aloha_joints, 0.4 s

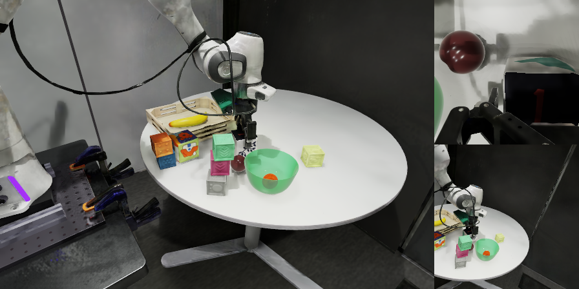R joints 1 43 -10 -103 11 145 7, 637 -101 52, -1 -2 -100, 37 93 -2, 88. Camera 119 -682 521, 49 69 -53, 82 -57 0
[0.016, 0.755, -0.177, -1.806, 0.186, 2.538, 0.126, 1.00]

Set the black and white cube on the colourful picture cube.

[-0.009, 0.761, -0.152, -1.794, 0.185, 2.533, 0.109, 1.00]
